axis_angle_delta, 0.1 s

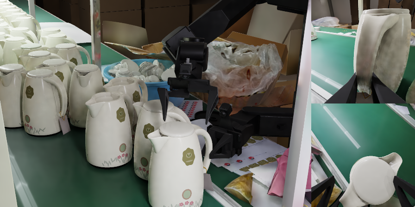R 508 175 240, 40 50 -77, 78 -63 0, 99. L 431 165 121, 90 43 -8, 43 -90 0, 21. Camera 1036 1059 664, -42 -83 -35, -89 45 0

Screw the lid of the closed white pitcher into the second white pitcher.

right position: 1.4 -1.1 0.4; rotation: -0.01 -0.07 1.00 7.1; gripper: 10.0
left position: 0.0 0.0 0.0; rotation: -0.44 0.02 -0.90 0.1; gripper: 0.0
